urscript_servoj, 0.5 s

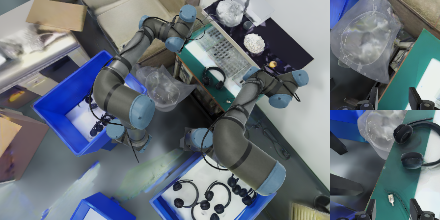R joints -123 -83 -116 -79 112 -99, 308 -485 208, 12 40 -91, 90 -42 -7, 49. L joints -111 -104 -87 -73 93 -95, 534 -78 258, 14 3 -99, 95 -27 13, 45. Camera -88 -43 1135, 24 2 -97, 10 -99 0
servoj([-2.1425, -1.4539, -2.0198, -1.3791, 1.9542, -1.7216]) # right
rq_move(111) # right
servoj([-1.9385, -1.8102, -1.5208, -1.2694, 1.6317, -1.6655]) # left
rq_move(125) # left

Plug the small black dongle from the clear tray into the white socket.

servoj([-2.3112, -1.7016, -2.0292, -1.3040, 2.0599, -2.1554]) # right
servoj([-2.0475, -2.1519, -1.1804, -1.2995, 1.5131, -2.2252]) # left
